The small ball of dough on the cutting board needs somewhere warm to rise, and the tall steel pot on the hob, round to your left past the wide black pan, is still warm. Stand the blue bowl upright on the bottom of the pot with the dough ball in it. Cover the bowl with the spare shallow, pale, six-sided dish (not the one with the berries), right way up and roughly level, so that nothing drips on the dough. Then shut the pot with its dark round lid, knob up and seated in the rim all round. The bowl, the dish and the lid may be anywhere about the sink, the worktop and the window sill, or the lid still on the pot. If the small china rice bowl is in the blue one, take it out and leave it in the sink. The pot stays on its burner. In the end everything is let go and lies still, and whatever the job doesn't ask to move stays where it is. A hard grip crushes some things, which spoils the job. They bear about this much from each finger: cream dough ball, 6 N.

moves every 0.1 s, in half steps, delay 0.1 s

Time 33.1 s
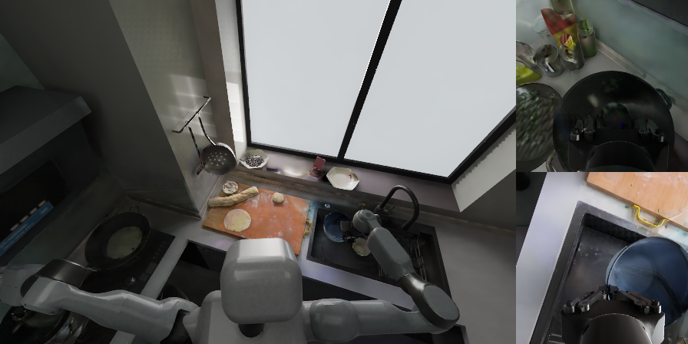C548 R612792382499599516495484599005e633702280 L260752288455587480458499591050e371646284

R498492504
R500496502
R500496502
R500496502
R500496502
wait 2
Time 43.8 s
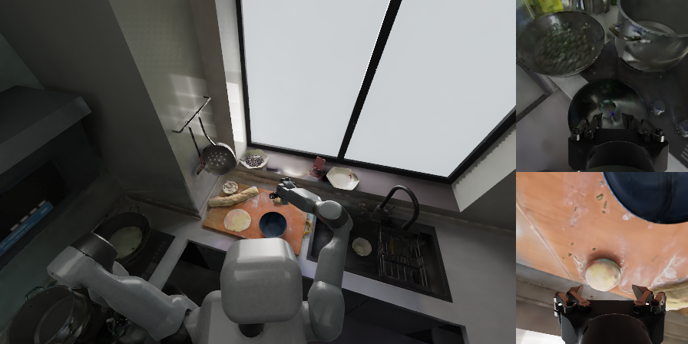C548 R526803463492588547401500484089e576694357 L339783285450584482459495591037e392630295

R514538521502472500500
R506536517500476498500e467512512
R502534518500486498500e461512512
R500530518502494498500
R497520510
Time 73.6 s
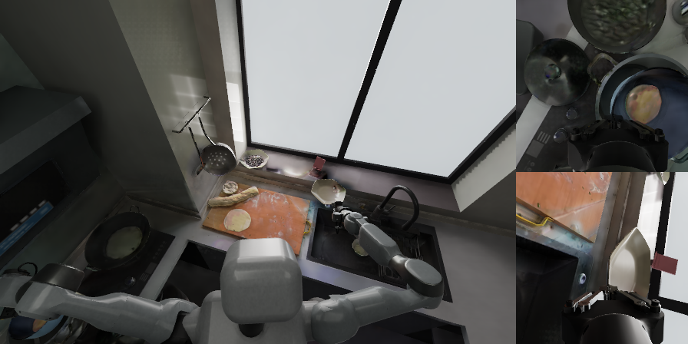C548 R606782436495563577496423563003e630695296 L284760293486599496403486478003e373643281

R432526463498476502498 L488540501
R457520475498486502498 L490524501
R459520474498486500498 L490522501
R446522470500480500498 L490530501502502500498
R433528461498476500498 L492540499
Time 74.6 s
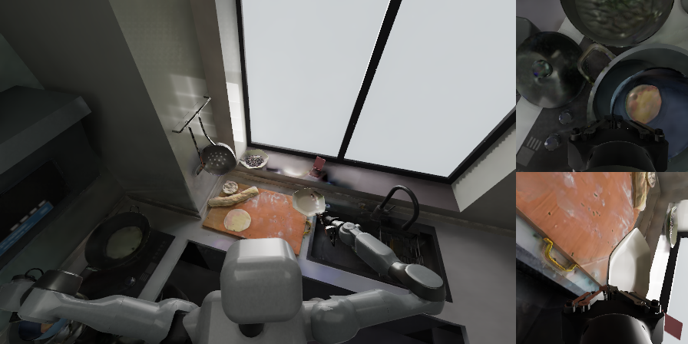C548 R579791423470563571474422558003e631697293 L281775293489599496403489478004e365654280

R453520475498484500498 L498516500
R444522470498480500498 L498520500
R431526461498476500498 L500524502
R453520471498484500498 L500518502
R455522471498484500498 L500512502
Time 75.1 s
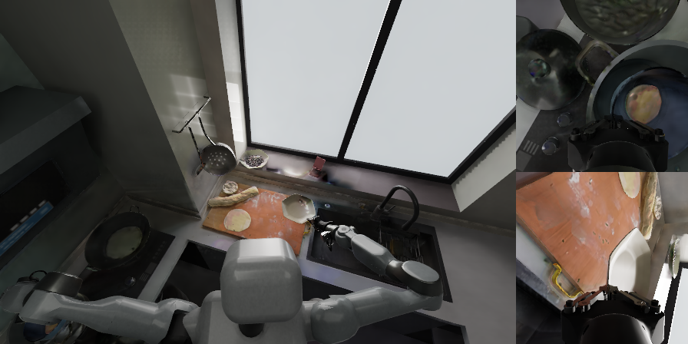C548 R566795416458563565465422553003e630696296 L281781293490599496403489478004e363657280

R444522468500480500498 L500512500
R433528461498476500498 L502514502
R451522471498484500498 L502512502
R455528473498486498498 L502510502
R448534469498486498498 L500510500
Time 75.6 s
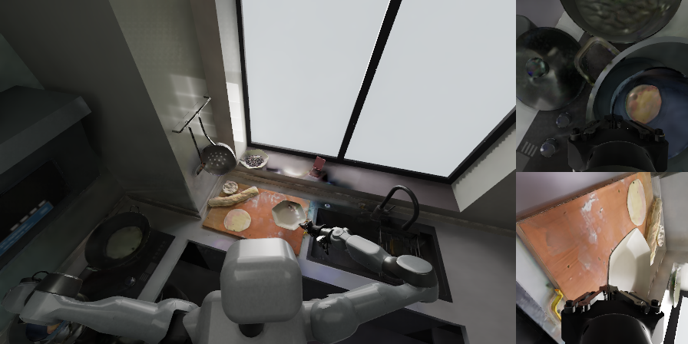C548 R553799410449563559458422546003e629695301 L281783294489599496403489478004e362659280

R438542463496484500498 L500510500
R457532471498488500498 L500506500
R463540474 L500506500
R461552476 L500508500
R461548472 L500508500
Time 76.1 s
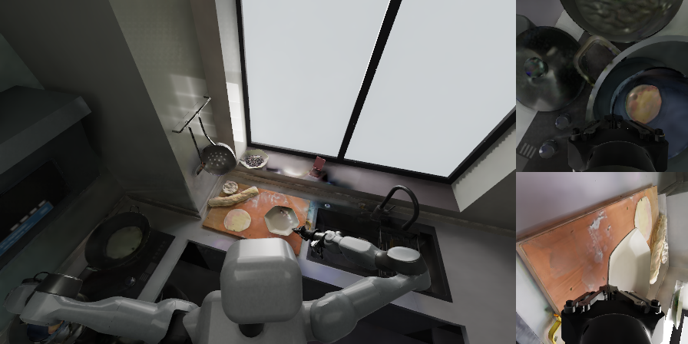C548 R543806405445562555454422542003e626695309 L281785293489599496403489478004e362660280

R473538477 L500508502
R485530488 L500510502
R491532493 L500512502
R495532494 L500512500
R500520498498500500518 L500506500500502500514
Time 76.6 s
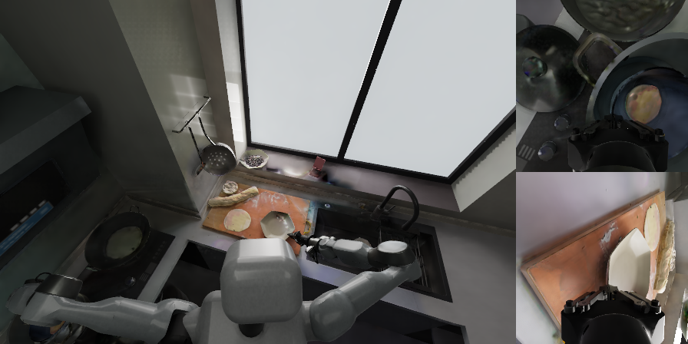C548 R538815401444563554453422542003e623697316 L281787294490599496403489478004e361661280

R500508498498500500518 L498502500500502500511
R500504498498500500514 L500502500500500500508
R501508494 L504504502
R503508494 L504504502
R504508496 L506504501
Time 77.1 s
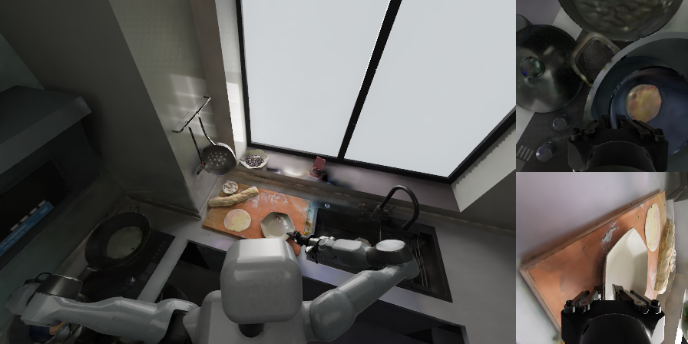C548 R537815402443563554454422542019e622698317 L280787293489599496403488478013e361661280

R504508496 L504504500
R514492484 L506480501
R527476471 L508456503
R537466470 L504434502
R537464474500504500500 L500426498
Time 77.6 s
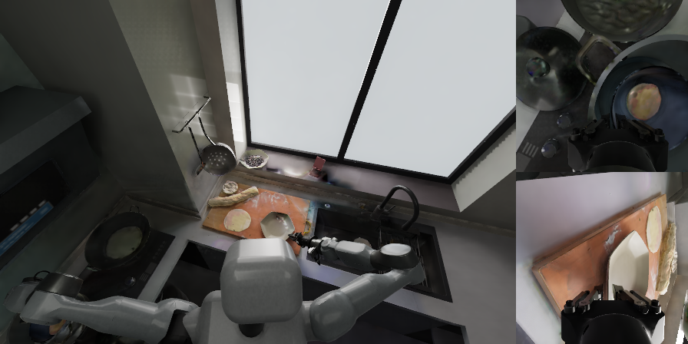C548 R540813398443564552453423543019e625697312 L281782294490599496403489479013e363658280

R527476485 L500452496
R529478485502506502500 L498452496
R538478478502506500500 L502442496
R547476471500508502500 L494420499
R530480485500506502500 L494446497
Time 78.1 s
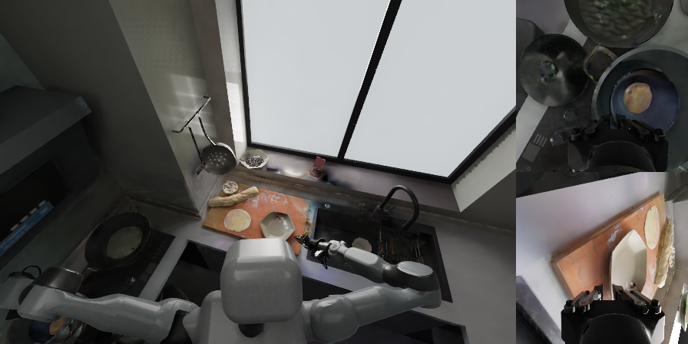C548 R549808392445564554454423544019e631698294 L282767294490599497403490479013e368650281

R538480484502508502500 L493448495500500502507
R547476473502508500500 L497438494500500500507
R563470469500514502500 L492418499500500502505
R542474483502512504500 L492444499
R544474483504512504540 L494476497
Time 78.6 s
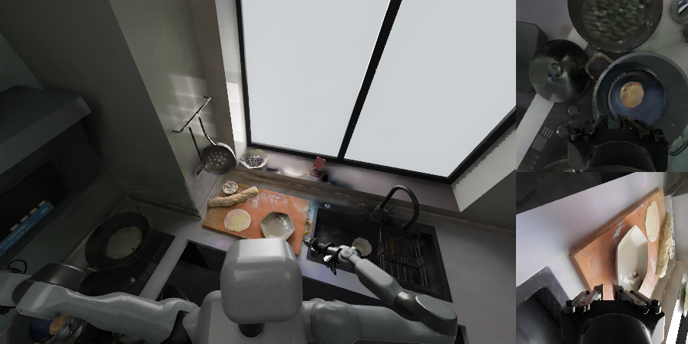C548 R559803385449565557456424548019e632707270 L282752295490599497403490479019e372645281

R553474472502510500540 L499496494
R561474469500512500540e478520406 L500498496
R544482479500510502540 L500498496
R534486480500508502529 L498498496
R532488480500506500516 L498498496
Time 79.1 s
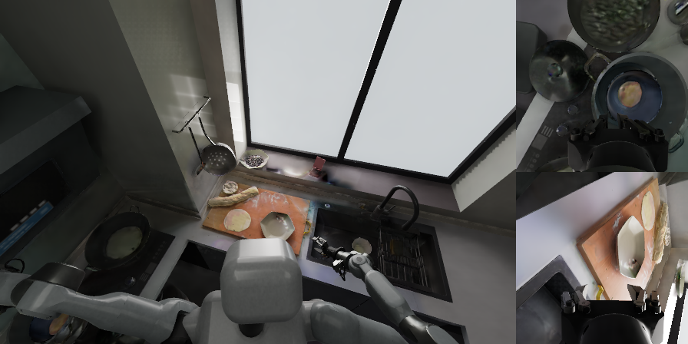C548 R570798380453564561461423550079e629712251 L282751294490599497403489479019e373644281

R530488483 L498498496
R525490485500504500500
R521492488
R517492490500504500500
R515494492
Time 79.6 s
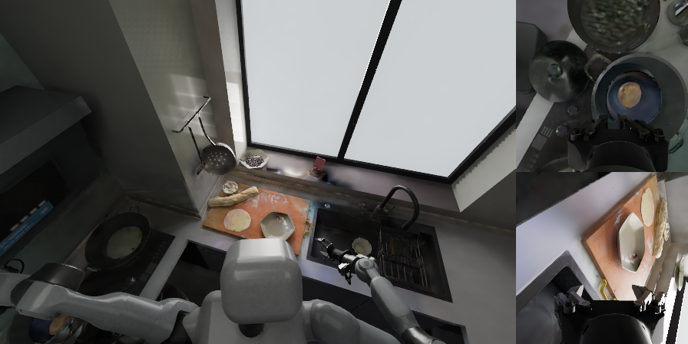C548 R576796376455564562462423551088e626713243 L282751294490599497403489479019e373644281

R511494493
R509496493500502500500
R511496493
R509496493
R506498497
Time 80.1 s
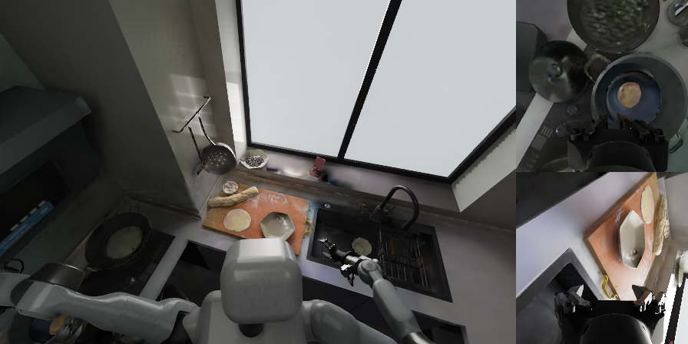C548 R579794375456564563463423552088e625713240 L282751294490599497403489479019e373644281

hold
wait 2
L521508522502502496500e505498510
L581530578508504481500e511494531
L669560646514510460500e523492562
L754584683514514440500e530496589
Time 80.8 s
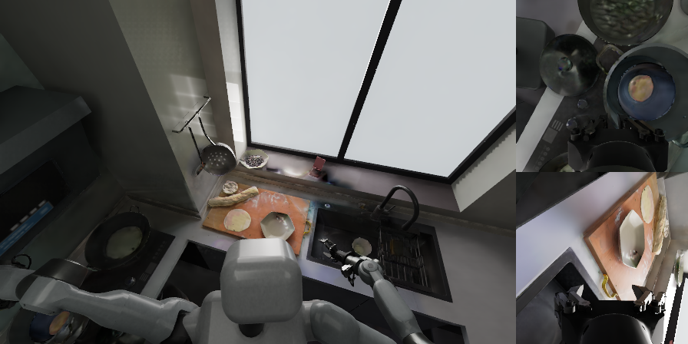C548 R579794374456564563463423552088e624713240 L292754305498600501402498480019e375643286

L675558612506510459500e519500560
L712560599503508451500e524506568
L803566618501506432500e535514597
L734552581498508448500e526514572
L724542542493506451500e524520568
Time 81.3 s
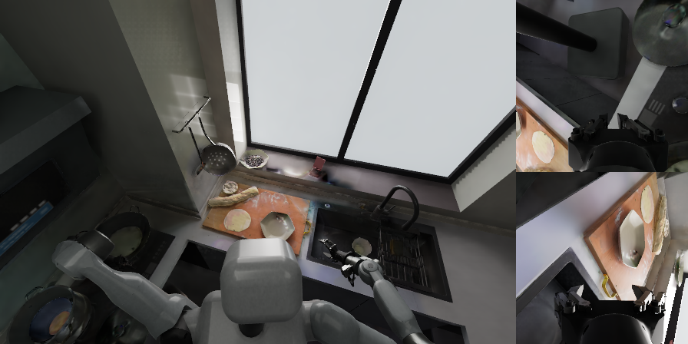C548 R579794374456564563463423552088e624713240 L352769338545589506412545488019e382644305

L764530541489502439500e531528579
L776524526487504437500e533534581
L669514500488502461500e520524550
L572506492494502483500e508512521
L518502498
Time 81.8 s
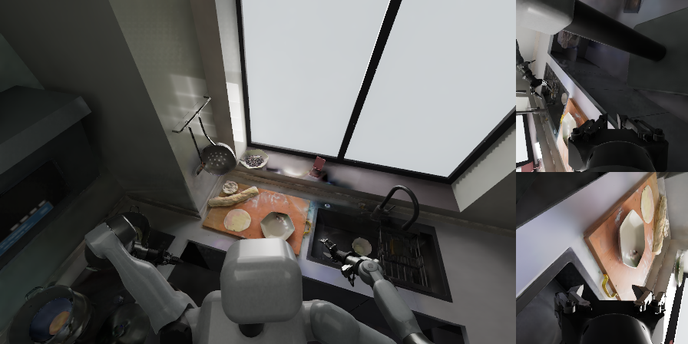C548 R579794374456564563463423552088e624713240 L402774345576565499436575485019e388649320

hold
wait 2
L507504509502500502500e502500504
L518516534506500503500e507504513
L540530568511502505500e513512525
L561544598515504508500e518520534
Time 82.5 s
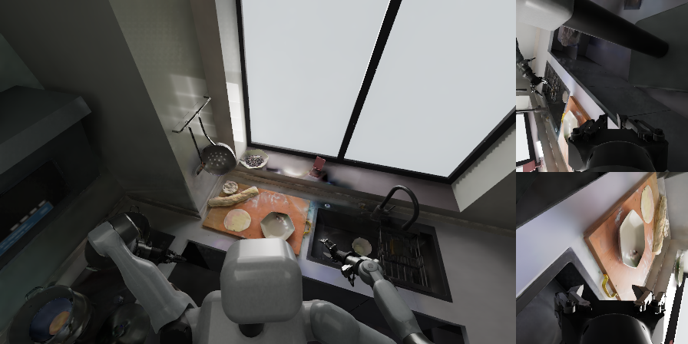C548 R579794374456564563463423552088e624713240 L405776350576565502435575487019e389650322

L586550621519504508500e525524542
L611554635519502506500e528532549
L636554638517498504500e532540553
L660550633516494500500e534544555
L676544617512492497500e536548552
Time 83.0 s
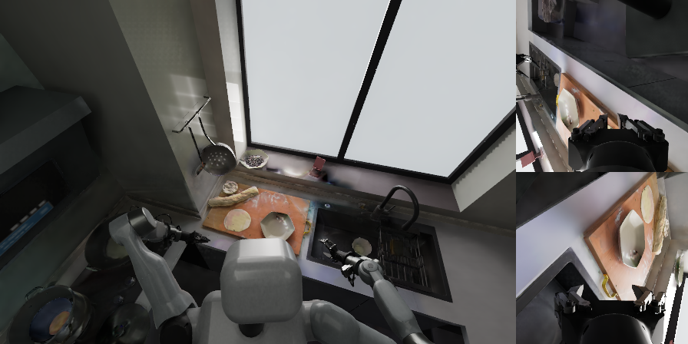C548 R579794374456564563463423552089e624713240 L430790383571570514430571497019e396658333

L683538595503488494500e536552550
L687530574499488492500e535552544
L678524549495488490500e532552539
L660516529491488489500e528548533
L634510513489490491500e523542526
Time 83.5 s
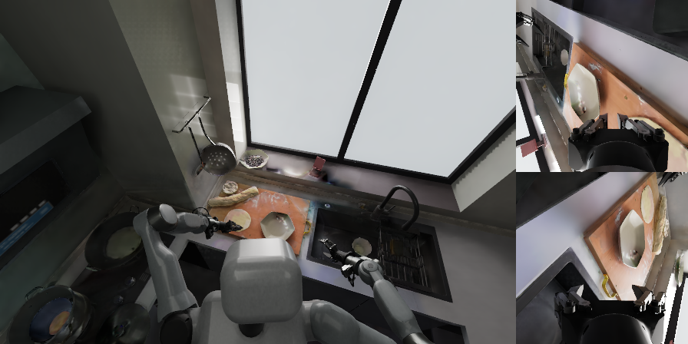C548 R579794374456564563463423552089e624713240 L474798403571566523434575489019e404670345

L599504505491494493500e518532518
L561500501493496495500e511520511
L522500502e504508504
L506500501
hold
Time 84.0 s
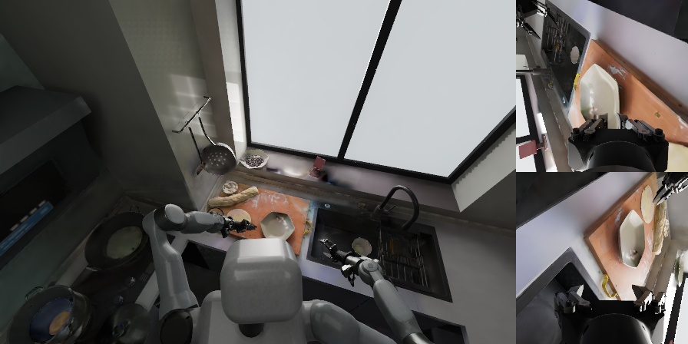C548 R579794374456564563463423552089e624713240 L491799405573564522438576481019e408676349

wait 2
L515526506
L529550511
L529554509500498500500
L525540511e503548512
L523532512e497546506
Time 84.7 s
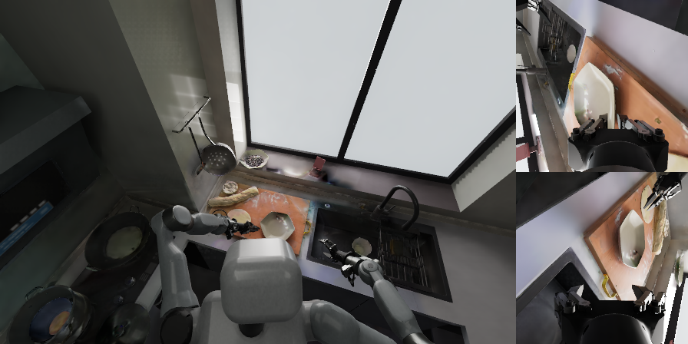C548 R579794374456564563463423552089e624713240 L496808406573565522438576480019e412683352

L515518508
L513514509
L515516508
L519518506e496530502
L509510505e486524498
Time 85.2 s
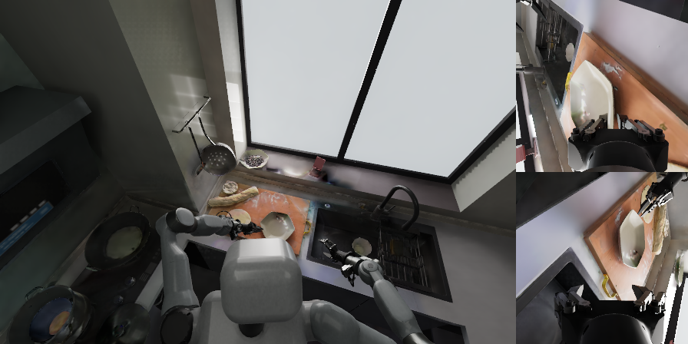C548 R579794374456564563463423552089e624713240 L501813408573565522438576481019e413690353

L507504507
L507506507
L511510505
L513510505
L511510505e492522499
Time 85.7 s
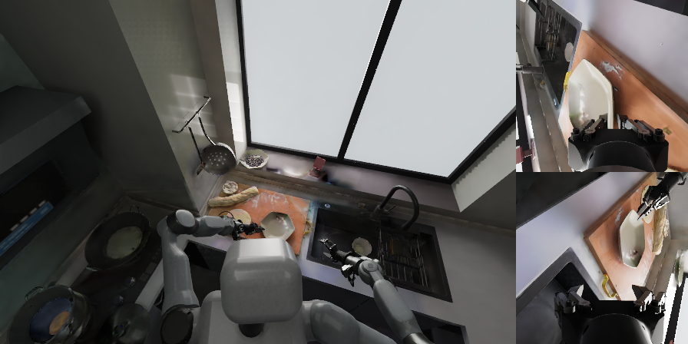C548 R579794374456564563463423552089e624713240 L503815409573564522439576480019e412694353

L506506503e483522496
hold
hold
hold
hold
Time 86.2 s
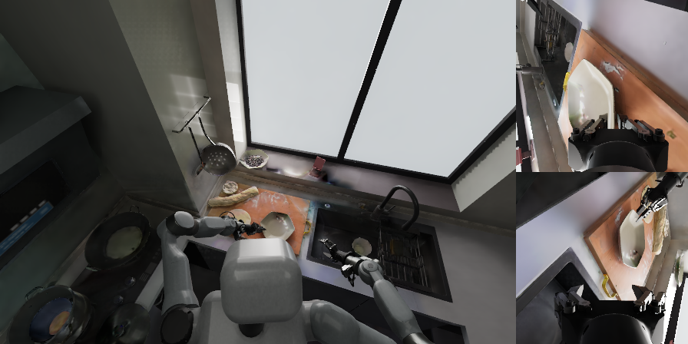C548 R579794374456564563463423552089e624713240 L505816409573564522439576480019e411697353

hold
hold
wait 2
L500500500500498500481
L500500500500500500481
L502500496500500498490
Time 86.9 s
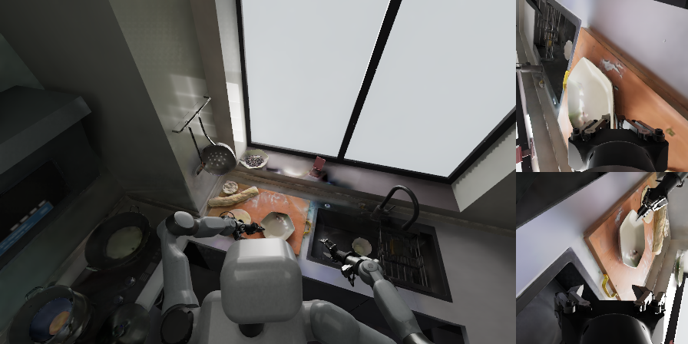C548 R579794374456564563463423552089e624713240 L504816410573565523439576480007e411697353

hold
hold
hold
L500470498
L498442498
L490420501
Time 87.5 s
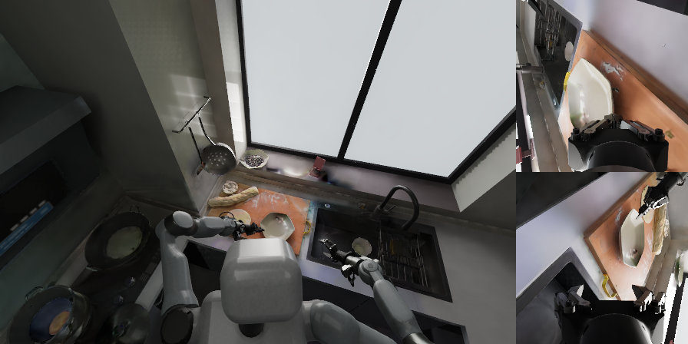C548 R579794374456564563463423552089e624713240 L504814408573565523438576480003e409695352

L486414502
L469412493
L456408487
L442408484
L441410480
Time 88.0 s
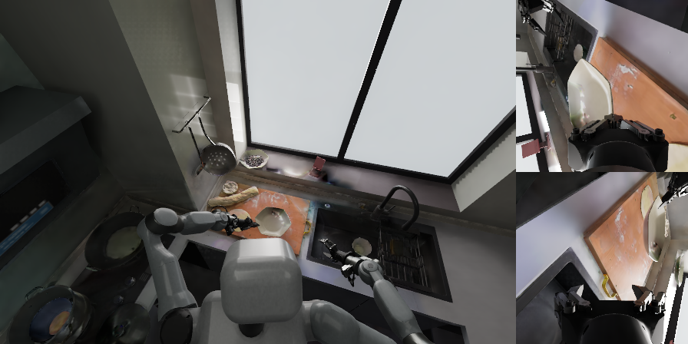C548 R579794374456564563463423552089e624713240 L496794406573565523439576480003e399679345

L441410480
L442410482
L440410482
L440410482
L440410484
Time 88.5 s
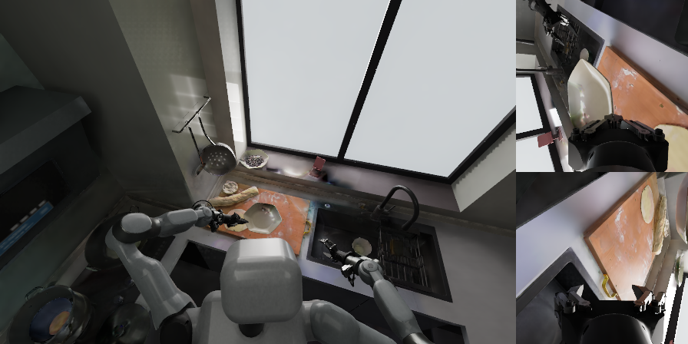C548 R579794374456564563463423552089e624713240 L480773400573565523439576480003e385665330

L440410484
L463444494
L490478501
L502496500
L500494502
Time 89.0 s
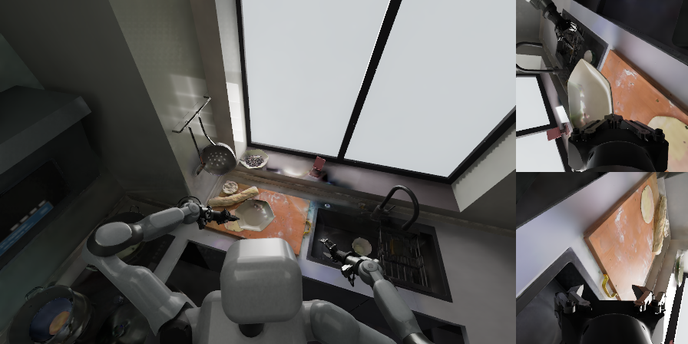C548 R579794374456564563463423552089e624713240 L471761397573564523439577480003e378659318

L500494504
L501494506
L500496504
L500496504
L500496504
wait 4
L498500498e504494500
L491502489498498504498e510480495
L479508476495494509498e517464488
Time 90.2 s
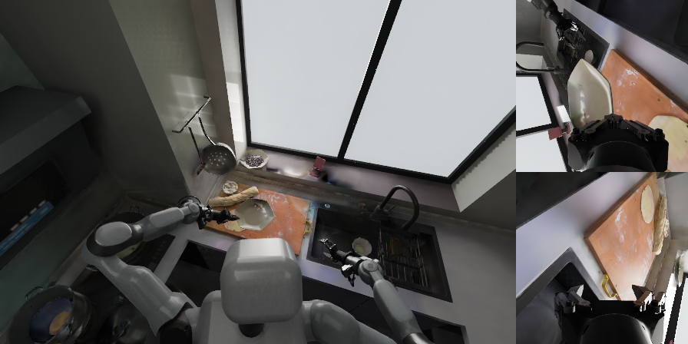C548 R579794374456564563463423552089e624713240 L471760398573564524439577480003e379657317

L468512463491492511498e524448479
L451512457490486515498e533434470
L429508456490480517498e540424457
L408504450490474519498e546416443
L388498448490466519498e551416430
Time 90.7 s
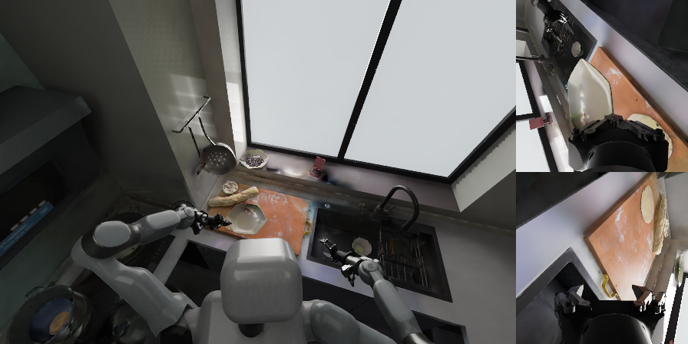C548 R579794374456564563463423552089e624713240 L458761390562574528435568466003e387642309

L373488446492458519498e555418417
L361478445496452517498e556424407
L357470441498448514498e559432399
L360462437501444512498e559444397
L368458434505444508498e557454395
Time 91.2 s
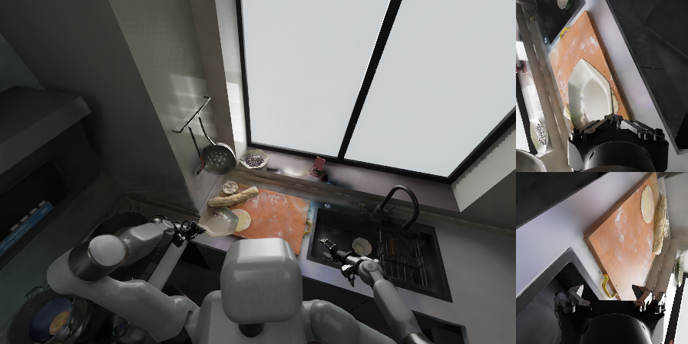C548 R579794374456564563463423552089e624713240 L425755378535582546446558439003e401623288

L384460430504448504498e552468402
L402464436506452501498e547478412
L423470444508460499498e540486427
L447480454506470497498e528492445
L468490469502482498498e516496466
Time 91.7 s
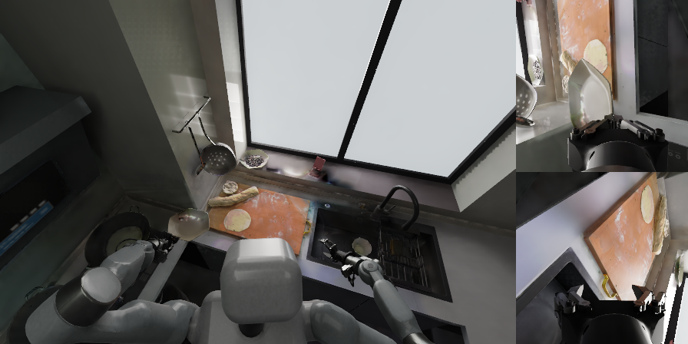C548 R579794374456564563463423552089e624713240 L400745364512579561474562426003e412616267

L486498485500492500498e507498487
L495502494
L500504496
L500502496
L500502496
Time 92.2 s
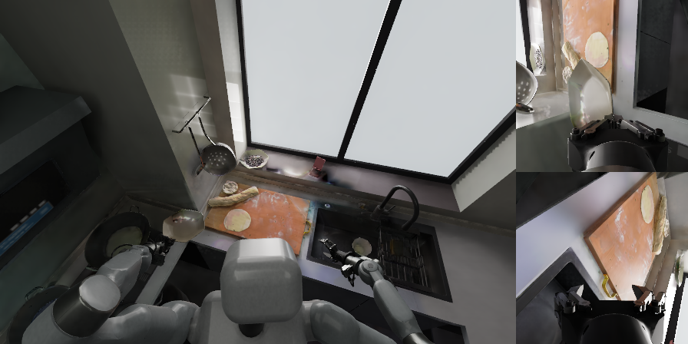C548 R579794374456564563463423552089e624713240 L397744362508578562478562425003e414616263

L500502496
L500502498
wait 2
L486500502500496500498e496500502
L448500504500482498498e491502507
L396498507502464498498e479506512
L343500501502448498498e472508519
L305504481502434496498e464510524
L273510452500424496498e461514526
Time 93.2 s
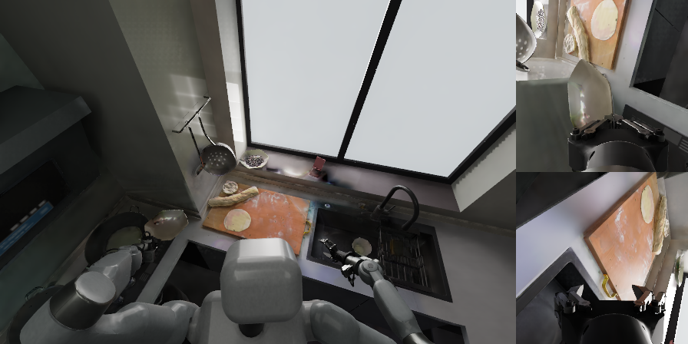C548 R579794374456564563463423552089e624713240 L374744361492578563503563422003e410617266

L260516418498416496498e457516529
L258520382496412496498e455520531
L270522350494412497498e455522529
L294520329494414497498e455524529
L321514318494418499498e459524527
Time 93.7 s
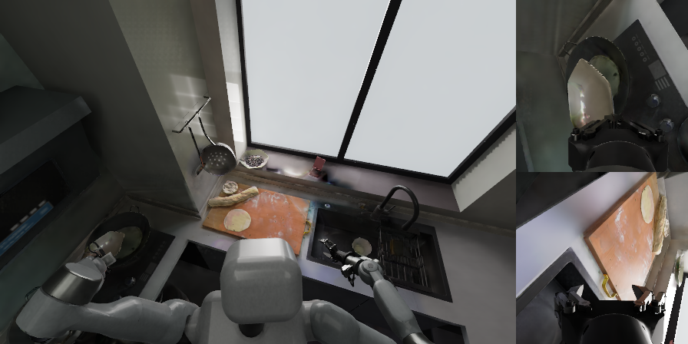C548 R579794374456564563463423552089e624713240 L317749334456581539560559446003e399622272

L352508321494426499498e462524524
L383502336496436498498e466522522
L412496361496448502498e474518519
L438492394496460502498e481514514
L465496437498478500498e489508507
